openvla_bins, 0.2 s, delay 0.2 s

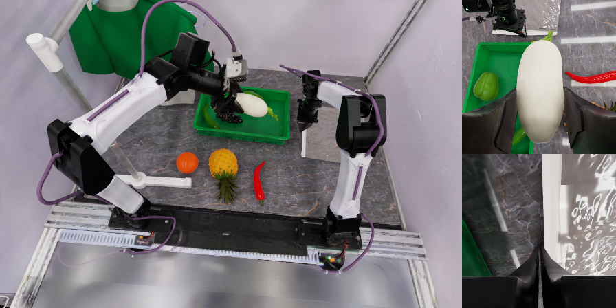R 288 -108 1007, 5 29 96, 98 17 -10, 2. L 28 -150 700, 89 17 42, -2 94 -34, 49. Camera 837, 2 -49 -87

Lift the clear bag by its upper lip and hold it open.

137 130 127 127 132 124 7 128 128 128 128 128 128 19
